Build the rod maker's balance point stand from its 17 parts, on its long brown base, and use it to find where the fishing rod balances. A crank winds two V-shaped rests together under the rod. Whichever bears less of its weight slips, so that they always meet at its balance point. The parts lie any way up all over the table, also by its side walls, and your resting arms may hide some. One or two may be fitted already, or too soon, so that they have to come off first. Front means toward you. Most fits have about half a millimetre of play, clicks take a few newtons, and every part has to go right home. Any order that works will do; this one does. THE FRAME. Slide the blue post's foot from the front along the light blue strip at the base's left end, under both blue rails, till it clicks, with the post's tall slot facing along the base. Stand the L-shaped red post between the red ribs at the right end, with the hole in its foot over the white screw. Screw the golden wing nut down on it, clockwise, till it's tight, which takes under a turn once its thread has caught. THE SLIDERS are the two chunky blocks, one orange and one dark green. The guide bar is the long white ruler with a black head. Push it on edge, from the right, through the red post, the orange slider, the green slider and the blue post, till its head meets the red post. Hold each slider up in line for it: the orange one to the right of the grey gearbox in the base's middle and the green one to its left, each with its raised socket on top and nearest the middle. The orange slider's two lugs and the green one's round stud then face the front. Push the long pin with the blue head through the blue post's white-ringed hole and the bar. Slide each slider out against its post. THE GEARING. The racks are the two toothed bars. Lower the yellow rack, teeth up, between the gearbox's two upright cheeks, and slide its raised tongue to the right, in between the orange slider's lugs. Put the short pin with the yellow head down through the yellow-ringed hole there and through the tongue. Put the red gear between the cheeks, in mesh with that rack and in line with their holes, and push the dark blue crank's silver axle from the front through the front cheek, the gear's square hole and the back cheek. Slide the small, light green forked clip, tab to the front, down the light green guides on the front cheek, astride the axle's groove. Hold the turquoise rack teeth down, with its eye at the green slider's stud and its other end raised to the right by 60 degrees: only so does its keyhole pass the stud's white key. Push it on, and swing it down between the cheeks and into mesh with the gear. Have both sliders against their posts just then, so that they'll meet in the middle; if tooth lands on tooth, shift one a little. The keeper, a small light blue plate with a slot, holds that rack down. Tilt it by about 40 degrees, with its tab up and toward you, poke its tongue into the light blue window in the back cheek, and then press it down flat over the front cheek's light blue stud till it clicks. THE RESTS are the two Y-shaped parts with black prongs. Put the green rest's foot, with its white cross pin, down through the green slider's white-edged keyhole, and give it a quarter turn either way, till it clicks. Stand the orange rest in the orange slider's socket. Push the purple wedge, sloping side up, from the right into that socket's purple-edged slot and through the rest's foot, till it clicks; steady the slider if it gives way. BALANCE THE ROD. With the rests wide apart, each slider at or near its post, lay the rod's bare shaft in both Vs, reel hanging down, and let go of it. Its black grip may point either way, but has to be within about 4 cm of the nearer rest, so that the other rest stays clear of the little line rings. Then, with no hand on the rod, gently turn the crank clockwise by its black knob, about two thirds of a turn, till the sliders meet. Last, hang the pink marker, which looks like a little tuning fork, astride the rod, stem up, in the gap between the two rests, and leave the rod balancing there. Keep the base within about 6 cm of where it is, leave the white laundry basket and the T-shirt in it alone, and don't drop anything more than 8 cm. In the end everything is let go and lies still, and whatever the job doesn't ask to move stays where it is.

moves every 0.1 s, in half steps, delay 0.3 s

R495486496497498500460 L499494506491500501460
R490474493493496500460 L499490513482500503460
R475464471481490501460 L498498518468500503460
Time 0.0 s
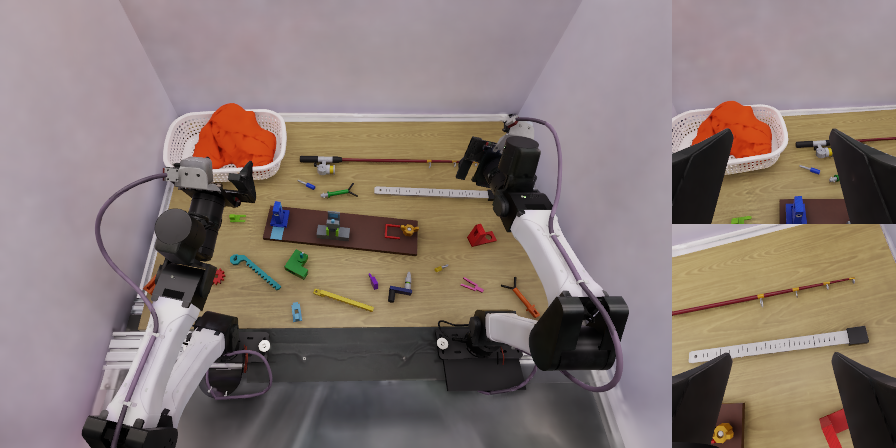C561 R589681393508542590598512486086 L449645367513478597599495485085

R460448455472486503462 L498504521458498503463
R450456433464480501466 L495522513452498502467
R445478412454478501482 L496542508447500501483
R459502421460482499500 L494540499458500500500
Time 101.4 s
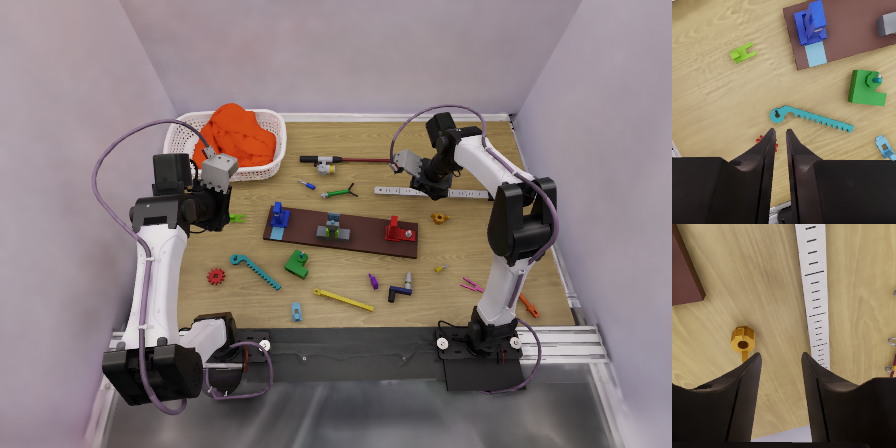C561 R570718394485597517521486597034 L439685357525577559592500462010

R531522419467498494500
R531522416464498494500
R531520416464498494500
R531518416464498494500
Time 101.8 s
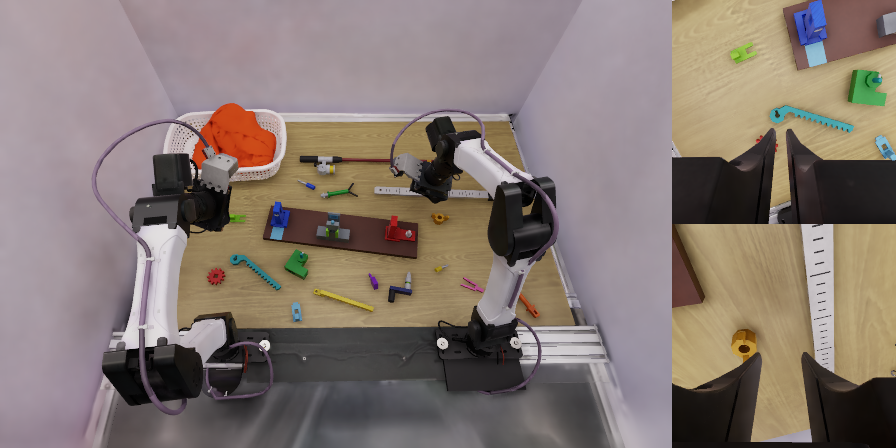C561 R570720394485597517521486597034 L439685357525577559592500462010

R528518416464498494500
R521512423467498494500
R514504434472498495500
R508500445478498496500
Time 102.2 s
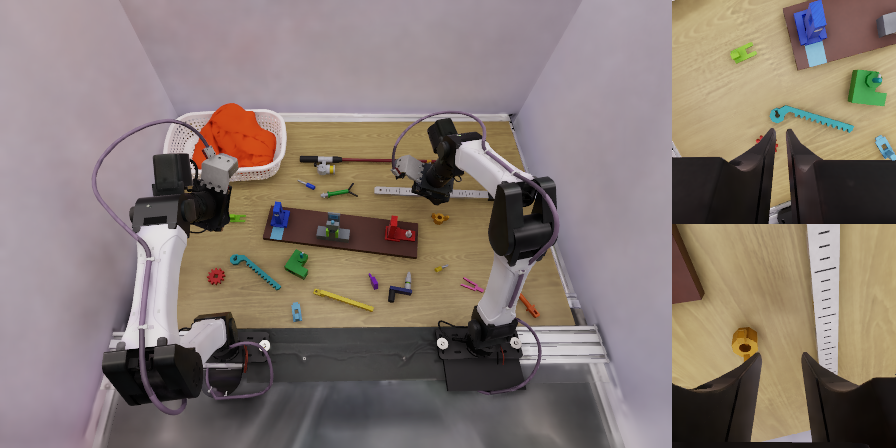C561 R573721392486598514521489597034 L439685357525577559592500462010

R507498455480500497500
R506498464486500498500
R504496475489500498500
R503496483
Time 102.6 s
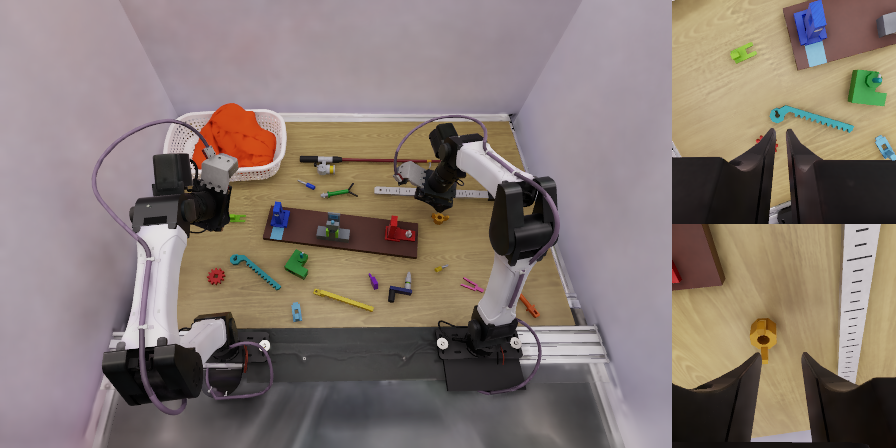C561 R574722387487599506520497598034 L439685357525577559592500462010

R501494492
R500494500
R498494504
R497494507
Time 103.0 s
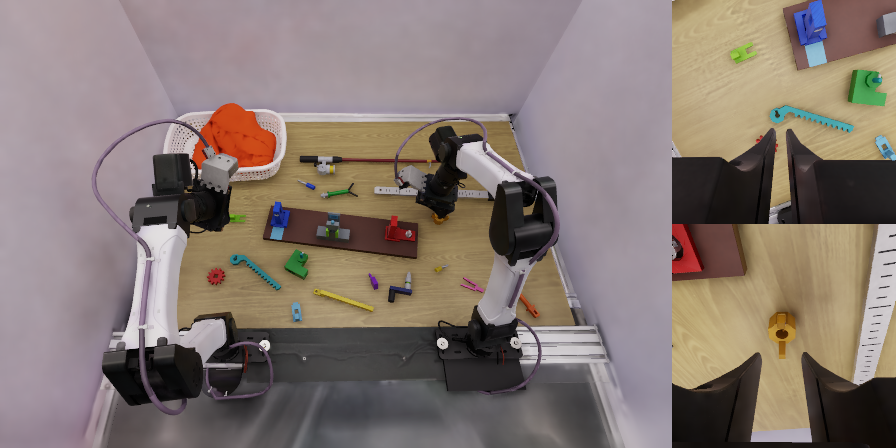C561 R574722383487599501520502598034 L439685357525577559592500462010

R499494508
R499494508
R499494508
R499494508
R497496507
R499496506
R499498506
R499498506
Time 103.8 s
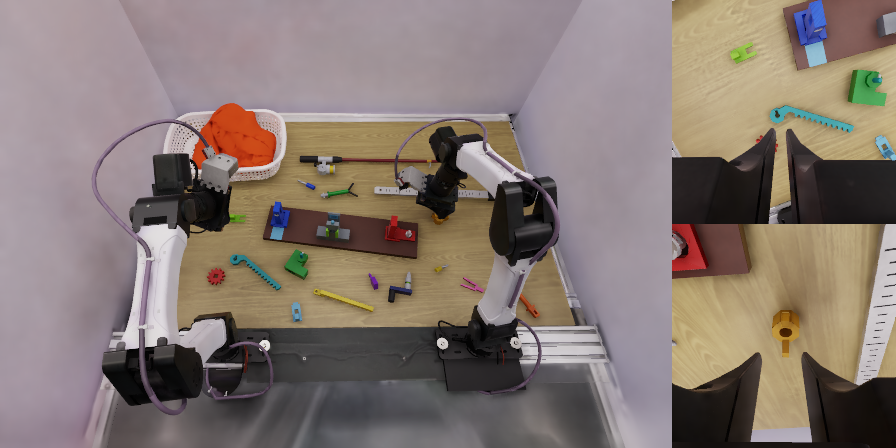C561 R574722383488599500520503598034 L439685357525577559592500462010

R498500504
hold
hold
hold
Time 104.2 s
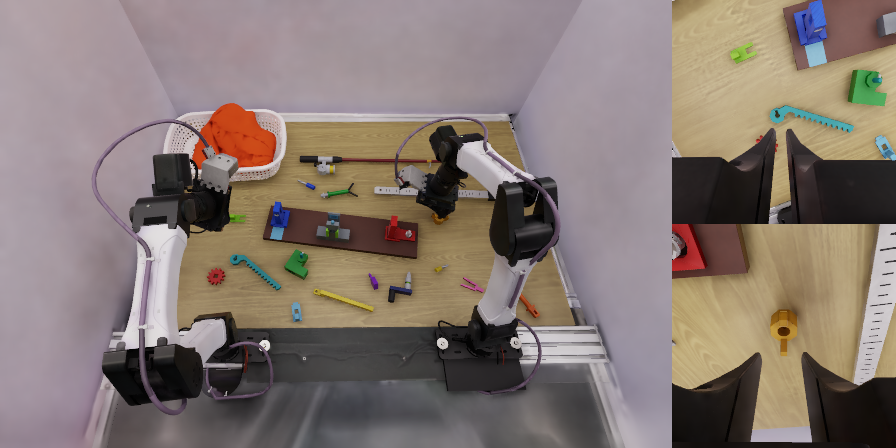C561 R574722383487599501520502598034 L439685357525577559592500462010

R506518501502502499509
R508532501502502499509
R509534499500500500507
R511542492
R513540491
R513542491
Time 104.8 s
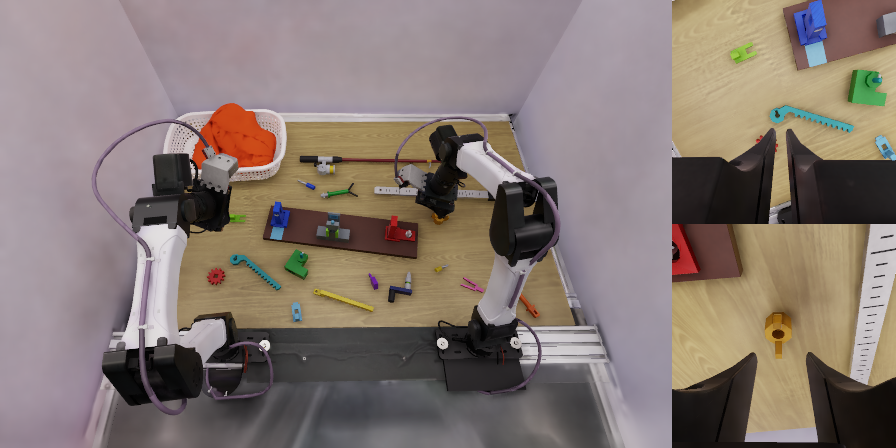C561 R574723384487599503520500598042 L439685357525577559592500462010

R512542489
R509538489
R509540489
R510542486493500497500
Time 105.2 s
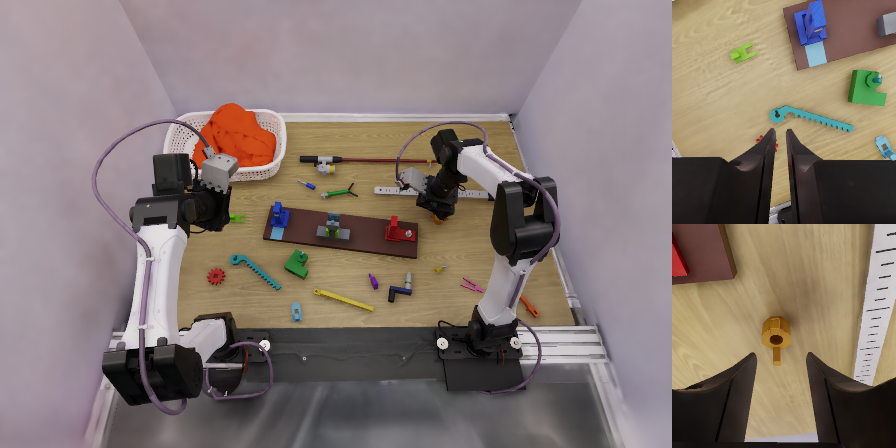C561 R575725385487599504520499598042 L439685357525577559592500462010

R510544486493500497500
R510542483492500499500
R510536486492500499500
R510532486492500499500
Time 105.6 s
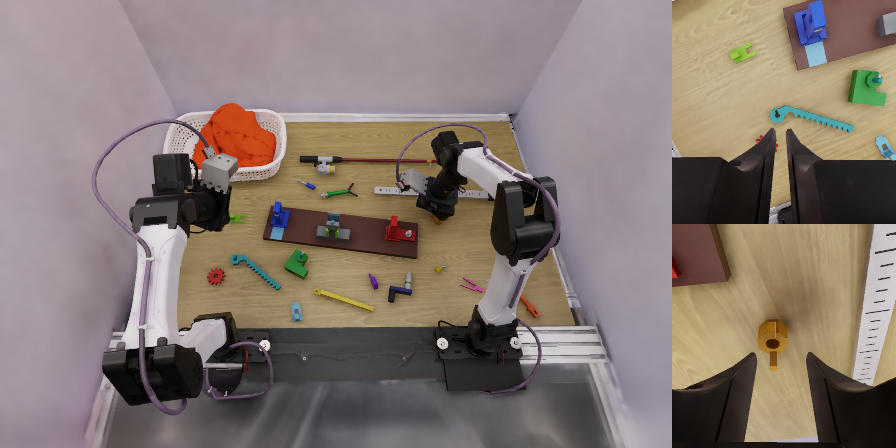C561 R576727385487599505520497598042 L439685357525577559592500462010

R507532485492500499500
R507532483490500497500
R506532481489500498500
R506528484489500498500
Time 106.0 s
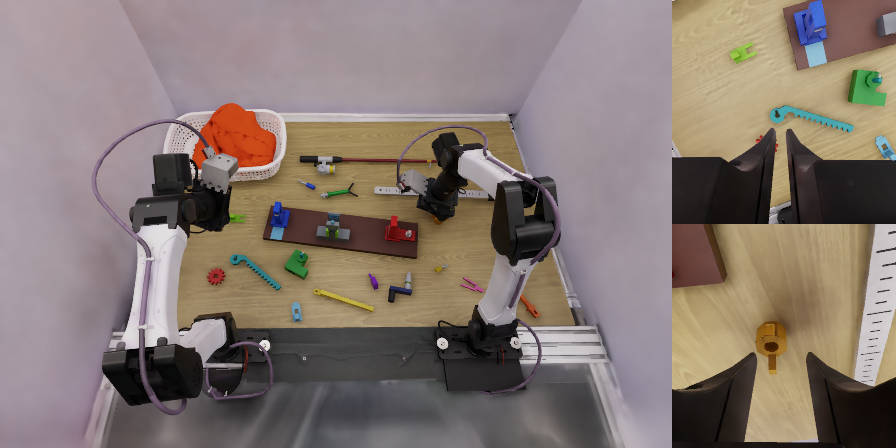C561 R576728386487599506521496598042 L439685357525577559592500462010

R505520489492500499500
R503510493
R501500494
hold
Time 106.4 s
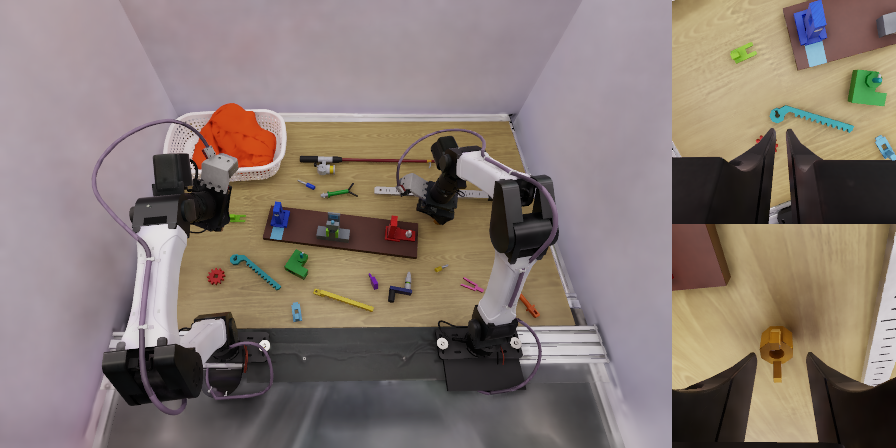C561 R577732384487599502521500598042 L439685357525577559592500462010

hold
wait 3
R500498500500500500460
R500498500500500500460
R500498500500500500470
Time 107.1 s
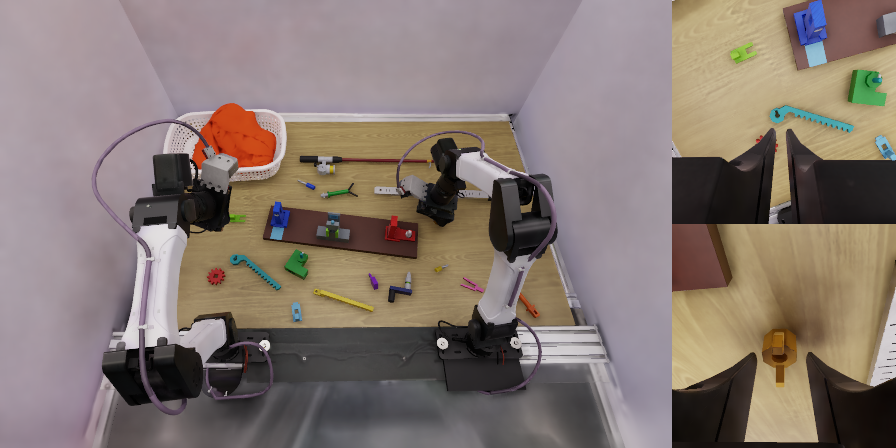C561 R577732383487599502521501598042 L439685357525577559592500462010

R500498500500500500474
R500498500500500500474
R500498500500500500474
hold
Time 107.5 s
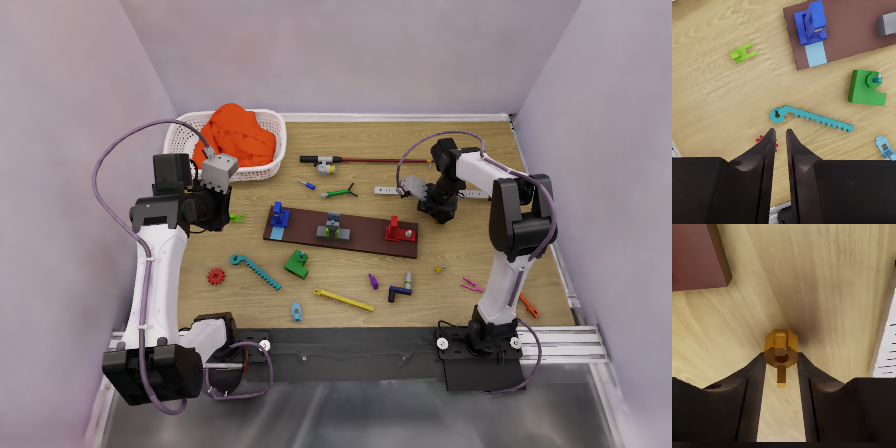C561 R577732383487599501521502598026 L439685357525577559592500462010

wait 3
R498490501
R500482500
R498474501
R499466506
R497466510506500501490
R496470512508500501490
R496476512508500501490
R496480512507500500490
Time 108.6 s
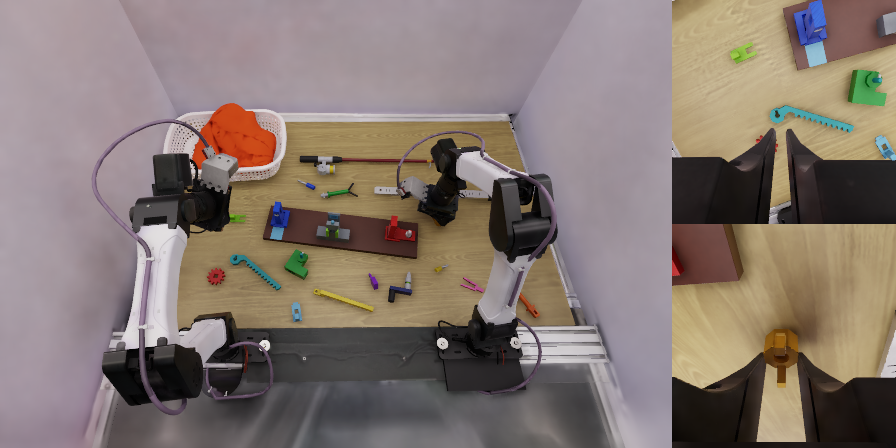C561 R577731382488599499521504598026 L439685357525577559592500462010

R498484511506498501490
R498484511
R498484511506500501490
R498486511
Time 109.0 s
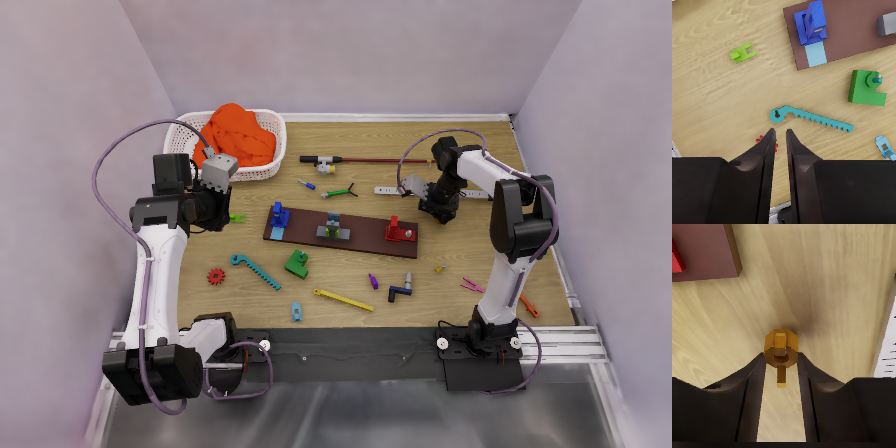C561 R577730382488599500521503598026 L439685357525577559592500462010

R497492507
hold
hold
hold
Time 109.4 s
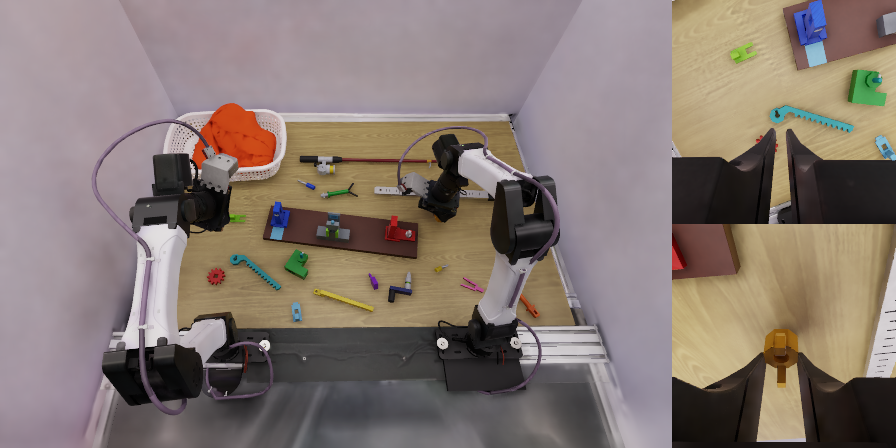C561 R577728383487599502520501598026 L439685357525577559592500462010

R499486498500498500490
R496470498500494500490
R485450493499478498490
R475436489500464497490
R465442478499452498490
R456456470498444497490
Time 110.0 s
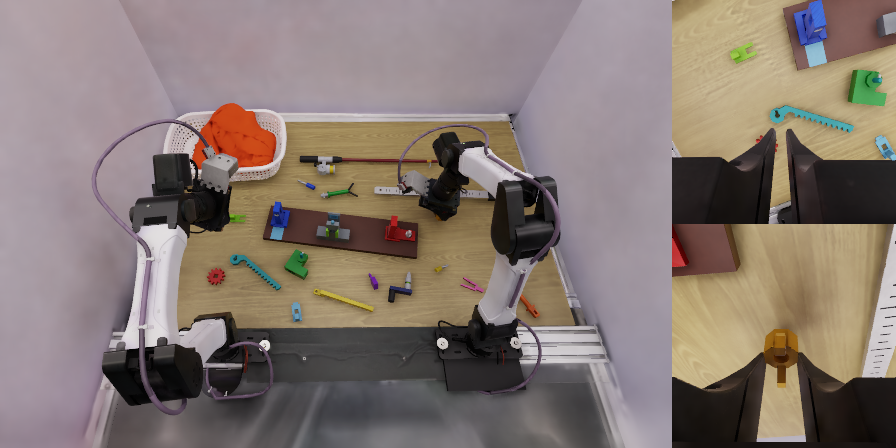C561 R577726383487599502520501598026 L439685357525577559592500462010

R457470467495440496490
R461480469495438496490
R460484472495438496490
R460484472498438497490
